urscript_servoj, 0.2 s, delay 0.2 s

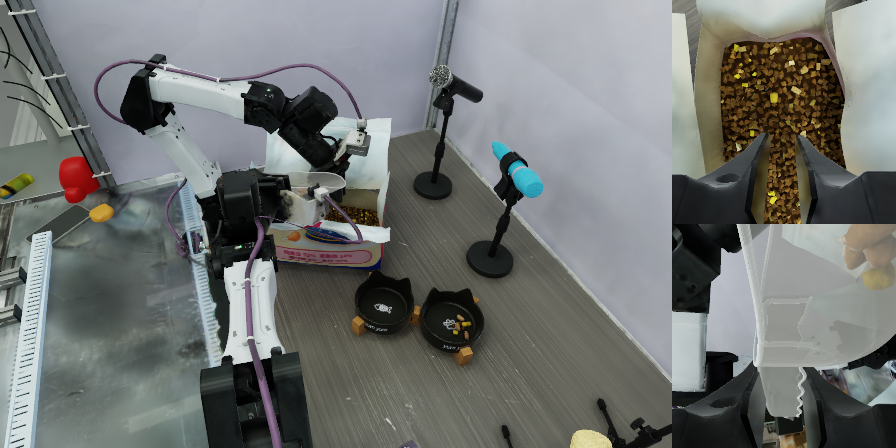R joints 81 71 53 6 20 85, 86 113 312, 47 86 -19, 4 -23 -97, 26. L joints -29 65 56 -36 2 2, 268 150 191, 59 -38 -71, -53 -85 1, 17. Camera 8 -529 843, 24 65 -72, 94 -34 0
servoj([1.4191, 1.2358, 0.9335, 0.1013, 0.3510, 1.4824]) # right
rq_move(178) # right
servoj([-0.5005, 1.1379, 0.9788, -0.6256, 0.0413, 0.0369]) # left
rq_move(205) # left

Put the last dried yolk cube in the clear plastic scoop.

rq_move(255) # right
servoj([-0.5060, 1.1424, 0.8194, -0.4005, -0.0106, -0.0135]) # left
rq_move(206) # left
